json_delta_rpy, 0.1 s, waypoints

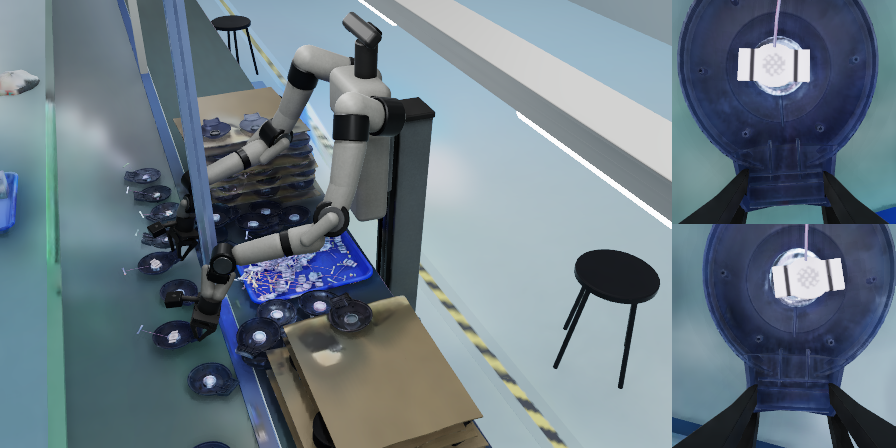R 568 -159 23, 32 10 -94, 30 -95 0, 41. L 563 204 25, 32 -11 -94, -30 -95 1, 42. Base. Camera 643 1531 1245, -27 -78 -56, -94 33 0

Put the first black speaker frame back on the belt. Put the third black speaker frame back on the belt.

{"right": {"position": {"x": -0.3, "y": 1.6, "z": -2.9}, "rotation": {"roll": 0.1, "pitch": -0.1, "yaw": 0.1}, "grip": 0.00}, "left": {"position": {"x": 0.1, "y": -0.5, "z": -3.5}, "rotation": {"roll": 0.0, "pitch": -0.1, "yaw": 0.0}, "grip": 0.00}, "base": {"forward": -0.4, "left": 0.0, "turn_left": 0.0}}
